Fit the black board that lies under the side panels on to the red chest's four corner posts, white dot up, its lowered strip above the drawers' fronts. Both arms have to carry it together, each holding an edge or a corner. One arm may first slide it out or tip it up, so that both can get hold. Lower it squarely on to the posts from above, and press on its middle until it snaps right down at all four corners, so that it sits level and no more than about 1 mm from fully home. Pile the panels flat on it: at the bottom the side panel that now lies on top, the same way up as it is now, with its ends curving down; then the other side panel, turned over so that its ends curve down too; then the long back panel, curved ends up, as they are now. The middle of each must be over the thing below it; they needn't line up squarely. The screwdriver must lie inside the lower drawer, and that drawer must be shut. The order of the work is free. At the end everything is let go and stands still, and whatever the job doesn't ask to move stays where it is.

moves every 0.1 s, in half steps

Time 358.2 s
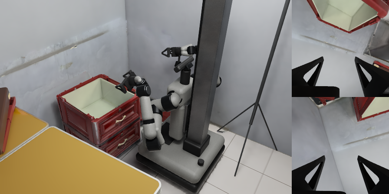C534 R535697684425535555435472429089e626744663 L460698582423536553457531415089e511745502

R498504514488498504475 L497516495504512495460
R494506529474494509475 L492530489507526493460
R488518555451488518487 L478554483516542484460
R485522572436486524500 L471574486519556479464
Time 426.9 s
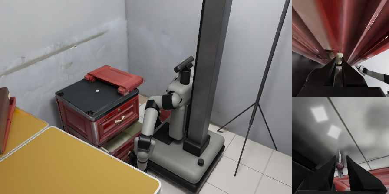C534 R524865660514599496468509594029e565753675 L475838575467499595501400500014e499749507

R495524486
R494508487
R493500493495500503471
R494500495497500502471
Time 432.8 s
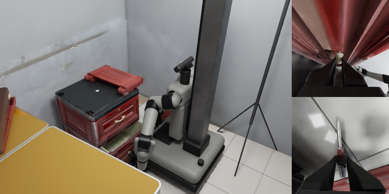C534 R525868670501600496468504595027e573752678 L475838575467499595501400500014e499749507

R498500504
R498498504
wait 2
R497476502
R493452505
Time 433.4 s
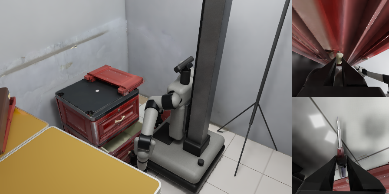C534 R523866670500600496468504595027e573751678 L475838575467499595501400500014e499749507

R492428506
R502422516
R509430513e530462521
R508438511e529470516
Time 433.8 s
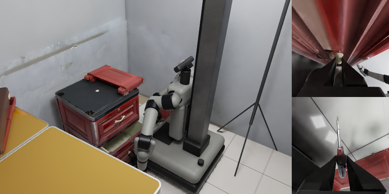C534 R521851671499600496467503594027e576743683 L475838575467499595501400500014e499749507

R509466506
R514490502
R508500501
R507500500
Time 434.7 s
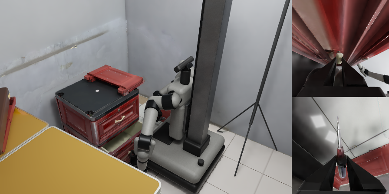C534 R522848672500600496468503595027e578741684 L475838575467499595501400500014e499749507

hold
hold
R498474484498494501490 L500500500500500500531
R495448469498488504490 L500500500500500500531
R492410447496480508490 L508498477500500500526
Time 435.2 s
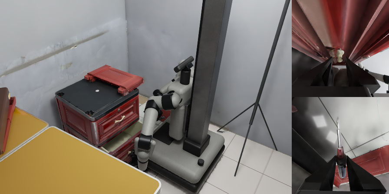C534 R521841667498600495462504592027e579738685 L476838575468499595499400499040e499748507

R495386437497476510490 L506494454500500503506
R497372426497476510490 L532470435492512506500
R495372425498476511490e524452510 L548442429485522510500
R491384408494472509490e506470505 L526396457485528520500
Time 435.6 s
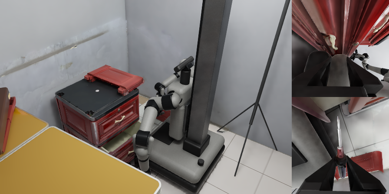C534 R521816650493599490446505584027e582728687 L486830565477503597501400503043e496737505

R485398396491472509490 L498370484487528526500
R456418384489468508490 L480360524492530530500
R438432365485464506490 L475366545492532533500
R420448363486466505490 L484386568495530531500
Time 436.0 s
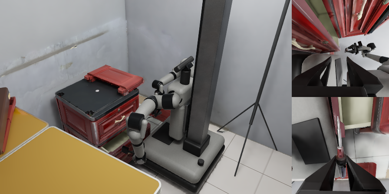C534 R514801627494598481429509570027e571730685 L487804570498506600519402506043e488711508

R410458370489468505490e359524458 L492400579495528528500e483402534
R421478396492478506490e381502457 L493426566496520522500e489428530
R439486421495486503490 L498446548496516518500
R468496459496494501490 L495482513494506509500
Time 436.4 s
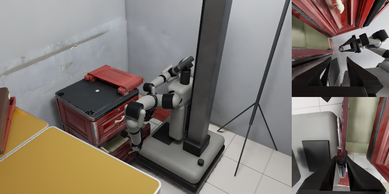C534 R501797610495597476421510560027e551733679 L488791583510508599531405504043e486698513

R487500482e481494491 L491488509500502507500
R498500494 L489498498
R499500496 L489500498
R499500496 L489500498
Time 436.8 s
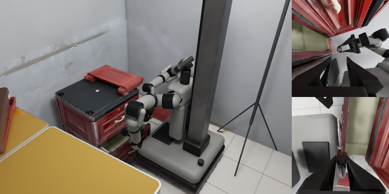C534 R500796609494597477420510559027e549733678 L488790584511507599532405504043e486698513

R499500496 L489500498
R499500496 L490500497
L494500499
L496500501
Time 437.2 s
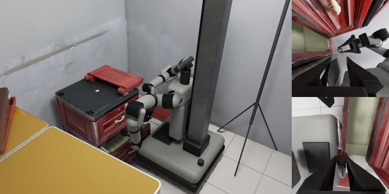C534 R500796609494597476420510559027e549733678 L487790583510508599533406504043e486698513

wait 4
L503500518502496499500
L506500535503490500500
L510498549504492499500
L511498553506494498500
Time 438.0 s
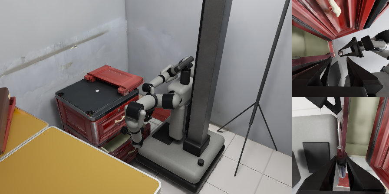C534 R500796609495597476420510559027e549733678 L487790588506509599535406506043e486699512

L510502549
L510500549
L510498532502500496487e508522487
L509498513502500496487e510512490
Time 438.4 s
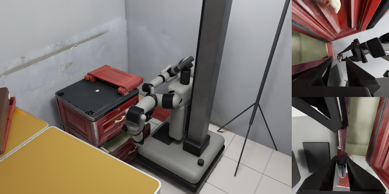C534 R500796609495597476420510559027e549733678 L488791596504508600534406506037e487704510

L503498505502502499492
L498496504
L504500502
L506500501
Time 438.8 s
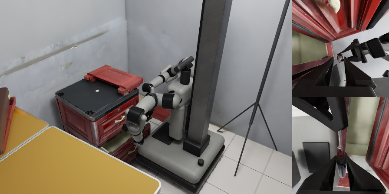C534 R500796609495597476420510559027e549733678 L488791596505507600534406505029e487705510

L504500502502500499470
L503500500502500499470
L503500500502500499485
L502500499500500500494
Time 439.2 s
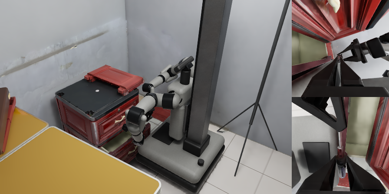C534 R500796609495597476420510559027e549733678 L488791597505507600534406505006e487705510

L502500499500500500494
L500500500500500500494
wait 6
R500500500500500500519
R500500500500500500519
R500500500500500500517
hold
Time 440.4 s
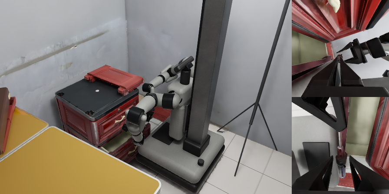C534 R500796609495597476420510559044e549732678 L488791597505507600534406505006e487705510

hold
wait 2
R502472506
R502442513
R519436540506500505500e527426527
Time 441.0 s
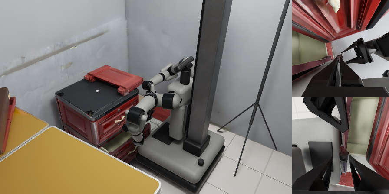C534 R501790609496597474420512558044e551729679 L488791597505507600534406505006e487705510

R540450567514500510500e557406538
R560506605517510503500 L491492491497510510494
R563550627517520500500 L484484484492518520494
R568582641515526497500 L469472470488532538494e513436508
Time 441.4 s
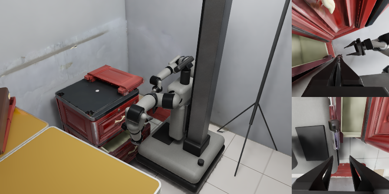C534 R510791626491598485423503563044e565717686 L488790596510509599539408504006e487702510

R565582633512526496500e601458511 L462464461483542549494e521422509
R561578634510524497500e587458502 L454456456482546554494
R559572642510522497500 L451452459481546556494
R568566643512520499500 L453456455478546552494
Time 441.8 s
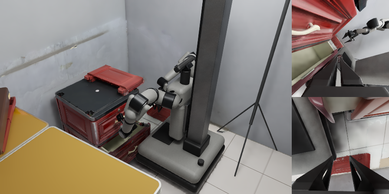C534 R523808655490599493434498575044e585709687 L479781587536532588572431495006e492686513

R584566634510518497500 L452458450478544552494
R601568617508512497500 L452458450477544553494
R614570608506508498500 L452456453477544553494
R630568589505506497500e567498484 L447456457477544553494
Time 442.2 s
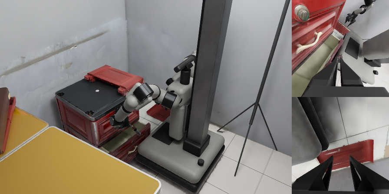C534 R541821679489599500439493579044e597705684 L470774577544560567589459478006e498673517

R638566581507504495500e560502484 L447458457477544553494
R651568560505500494500 L443466457476544552494
R654566555505496494500 L435472460477544553494
R652568517507488495500 L427488466478544552494e507490500
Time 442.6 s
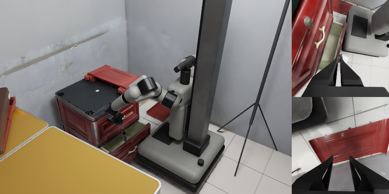C534 R568834691491600504437491577044e606707682 L459769569535584540587486453006e502667520

R652572485508480494500 L425500470476542549494
R641578443504474495500 L434514480481534538494
R627576429500470497500 L450524489486526525494
R591562435500476500500e512556499 L479524491493512510494
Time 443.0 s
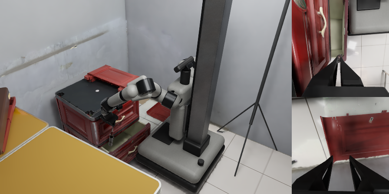C534 R595848683493600506424491564044e607714681 L448771564521595522576498435006e500668520

R564550442498482501500e513550498 L493510497
R531526468500492500500
R516508488
hold
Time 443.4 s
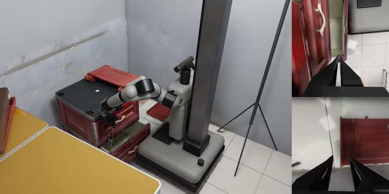C534 R601853677493600504420492560044e609720681 L447772564521595522576498435006e499668520

R495500503
R495500503
R495500503
R498500504
R498500504
R498500504
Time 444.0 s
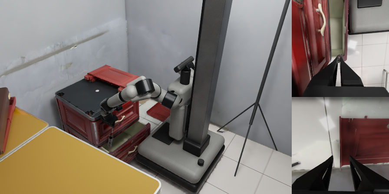C534 R601853677493600504420492560044e609720681 L447772564520595522576499435006e499668520

hold
hold
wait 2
L502528503
L505556507
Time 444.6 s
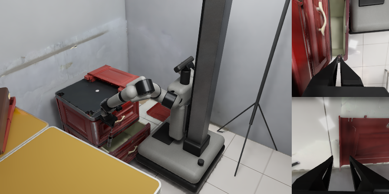C534 R601853677492600505420491560044e609720681 L446774564518596522576500435006e498670520

L511586509
L516600513
L516604513
L516604513
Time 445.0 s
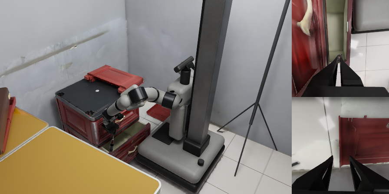C534 R601853677492600505420491560044e609720681 L448792566519596522576500435006e489681517

L514602512
L511602509
L509586506
L510570503
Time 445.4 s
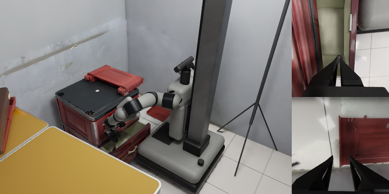C534 R601853677492600505420491560044e609720681 L450810568520596522576499434006e484696514

L504558502
L500554500
L504552499
L508552497
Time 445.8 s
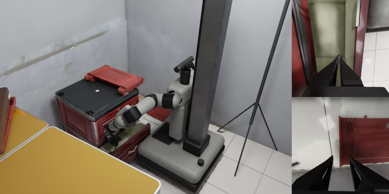C534 R601853677492600505420491560044e609720681 L450820568519596522576500434006e482706512

L506532498
L503514498
L502504499499500498518
L499502498499500498518
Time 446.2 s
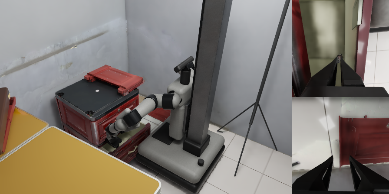C534 R601853677492600505420491560044e609720681 L450823568520595522576499435014e483710511

L500502497499500498515
L500502497
hold
hold
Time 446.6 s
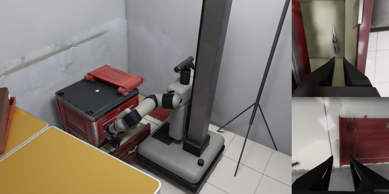C534 R601853677492600505420491560044e609720681 L450822568520595522576499435022e483710511

hold
hold
hold
hold
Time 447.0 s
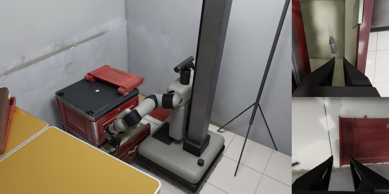C534 R601853677492600505420491560044e609720681 L450822568520595522576499435022e483710511

hold
L505470497
L508440494
L504416495
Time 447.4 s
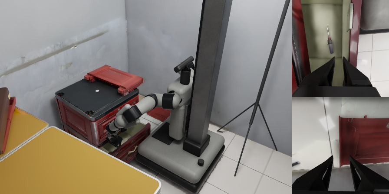C534 R601853677492600505420491560044e609720681 L453819567522595522576497435022e483705512

L493412497
L499448496
L502480499
L504496502
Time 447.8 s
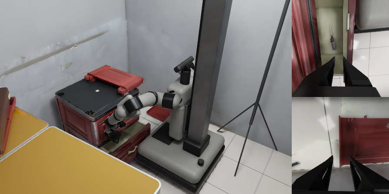C534 R601853677492600505420491560044e609720681 L450807566520596521576499435022e484692515

L508500504
L506500505
L506500505
L502498503
hold
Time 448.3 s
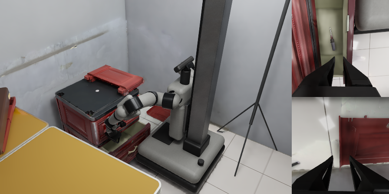C534 R601853677492600505420491560044e609720681 L451807566520596522576499435022e484692515

hold
hold
R507522503 L504500488499510508477
R516544506 L504498475496522515477
R512556499 L506496447493542527490
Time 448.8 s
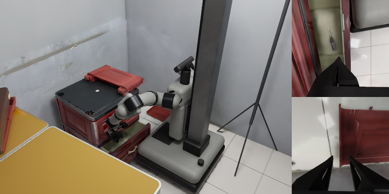C534 R604858680494600507420491559044e608724681 L453807564515597520568504427000e485689517

R501554487 L504494430491556539500
R492550489 L511500416489568543500
R491548491 L508504415491576543500
R495530489497500502480e507528493 L504522423493576542500
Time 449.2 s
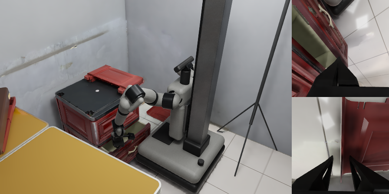C534 R603866680493600507420491559044e606733681 L454807551496599514529515405000e487680522

R495512489497500502480e512510496 L499534437495576545500
R507500485496500498465 L497540465498576546500
R517500490497500495477 L503544480498574546500
R507500493496500498490 L503536498501570546500e482554486
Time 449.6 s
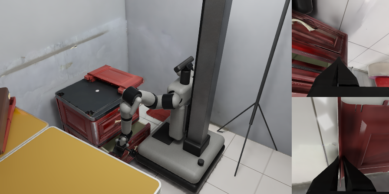C534 R601868680491599507420489559010e608735680 L453815543468592523464511407000e482686524

R506500491496500498490 L512532496503566545500e486558480
R505500494496500498490 L490522510503548535500
R505500494 L477516523503532522500
R502478499 L450506540502516513500
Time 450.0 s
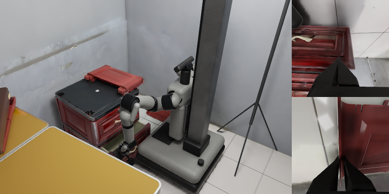C534 R602867680491599506420490559010e608733680 L452819546460584536436502423000e480694522

R497458502 L433502550500504507500
R493438507501500502490 L424500559
R488430514 L419494562
R484424519 L425492556
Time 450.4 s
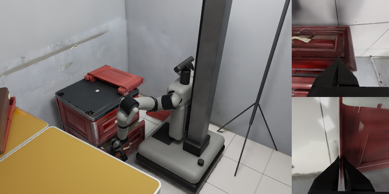C534 R600856679491600504420491559008e610722681 L440820556460585536435502424000e479698520

R483424524 L434494549
R483424524507500503493 L448494537
R481422526508500504493 L458494527
R481422526508500504494 L466494522
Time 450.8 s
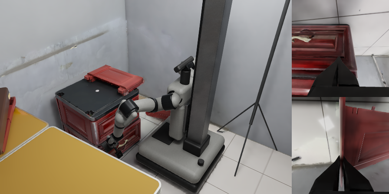C534 R598843680491599504420490559006e612710680 L433820562460584536435502424000e478701519

R483422527507500503494 L466494522
R481424526 L474494516
R481424526505502504495 L483496507
R454428532506502508495 L486494505
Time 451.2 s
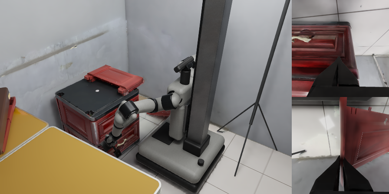C534 R596828683493600505420491560005e615695675 L430820564460584536435502424000e478703518

R429434541507500510495e498450487 L485492506
R394434548506500513495e495460493 L485492506
R390436542505502511495 L485492506
R399432528500508507494 L486494505
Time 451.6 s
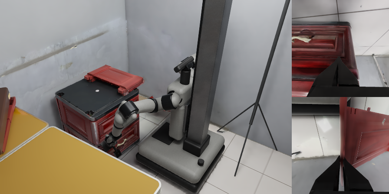C534 R578817688489599504421489560006e615688672 L430820564460584536435502424000e478703518

R376418547508506514494 L486494505e506506491
R368404550510506517494 L486494505
R379402537506508515494 L486490505
R387398531506510515494 L485490503
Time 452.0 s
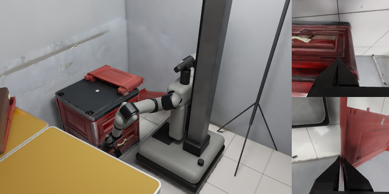C534 R557800693483598505426484565006e616684670 L430821564460584536436502423000e479704517

R387390531509510516494 L485490503
R390382529507510517494 L488490504
R394378524508512519494 L488490504
R403374520508514519494 L488490504
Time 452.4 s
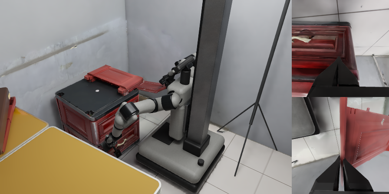C534 R539780697477597508434478572006e618681668 L430821564460584536436502424000e479704517

R406370516508512519494 L488490504
R411366509508512519494 L488492504
R415362504508514519494 L488492504
R420360495510514517494 L490492503
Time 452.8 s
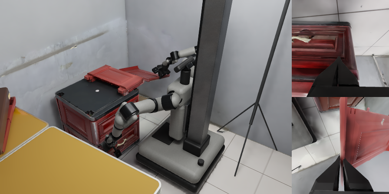C534 R525757697470595512445473579006e617680668 L430821564460584536436502424000e479704517

R423358489511512519494 L490492503
R427362466513508518494 L490492503
R429368452515508514494 L490492503
R431382427514500512494 L490492503
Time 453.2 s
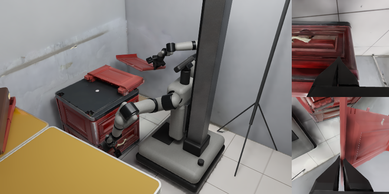C534 R515736691466592518454467582006e613680671 L430821564460584536436502424000e479704517

R429396408514494512494e435484519 L490492503
R434418390513486511494e428476512 L490492503
R433424388515482511494 L490492503
R429432386516476513494 L490492503
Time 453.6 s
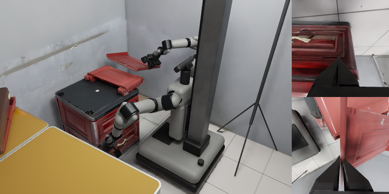C534 R503722666462591518447463576006e597677676 L430821564460584536436502424000e479704517

R429446383514474512494 L490492503
R428458382515472511494 L490492503
R422462384518472512494e393466473 L490492503
R422468391521474509494e396452451 L490492503
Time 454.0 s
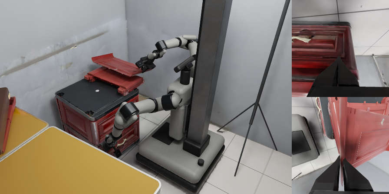C534 R493718646458589516437458566006e578674676 L430821564460584536436502424000e479704517

R426474396523478505494 L490492503
R436474418522482507494 L490492503
R453482440521488505494 L490492503
R474484477515496504494e484468457 L491492504
